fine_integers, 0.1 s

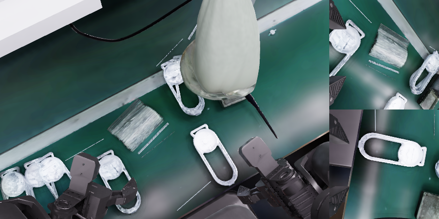R 135 -243 49, 22 0 -97, 17 -98 4, 81. L 313 56 52, 27 -45 -85, -77 -63 9, 86. Camera 146 11 1051, 25 -14 -96, -49 -87 0
13548,-24294,4886,30927,2698,3492,8132,31316,5555,5241,25049,-11562,6426,8628

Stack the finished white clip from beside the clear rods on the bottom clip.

12448,-24901,4898,30917,3112,3081,8158,31594,5576,5275,24224,-12490,6465,8684
